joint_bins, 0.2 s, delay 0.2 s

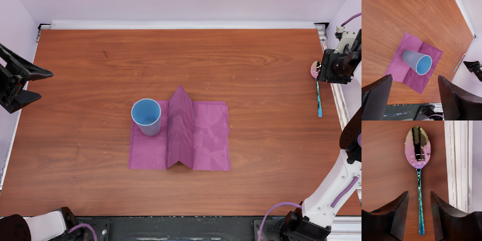R joints -23 126 98 -31 -8 -13, 488 -487 57, 53 -6 -85, -13 -99 -1, 31. L joints 22 81 94 -69 30 -30, 317 328 312, 64 -27 -72, 45 -62 64, 64. Camera 1 2 851, 38 0 -92, 0 -100 0

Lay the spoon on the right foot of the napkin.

128 129 125 131 128 127 80 128 128 128 128 128 128 186
